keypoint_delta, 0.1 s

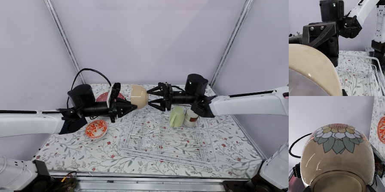R 20 315 363, -100 2 2, 2 100 -3, 60. L -46 317 314, 99 3 11, 11 1 -99, 4. Camera 579, -1 64 77, 100 1 0

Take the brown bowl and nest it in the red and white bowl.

R500500501499474500500527501 L500501500499502503500503494
